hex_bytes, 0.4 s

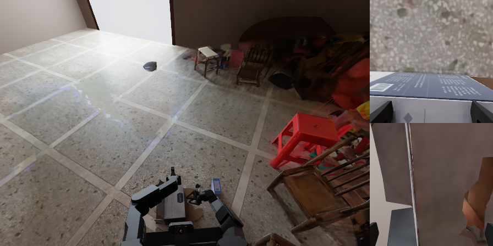R 14 1317 455, -97 21 -14, 21 98 1, 98. L -109 1292 591, -5 93 36, 99 1 12, 69. Camera 1464, -1 71 70, 100 1 0

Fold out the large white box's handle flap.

83381CA9F7FA8098010287F97FB8058008008004CF
